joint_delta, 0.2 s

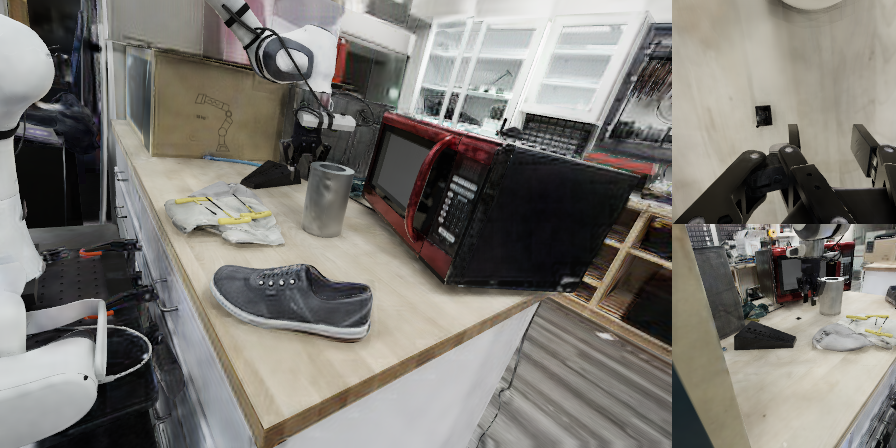R joints 52 25 -51 -115 26 130 -94, 600 50 89, 3 0 -100, -99 16 -3, 44. Camera 127 -662 311, 61 70 -37, 78 -59 19

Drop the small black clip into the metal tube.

R444567539591534445501500
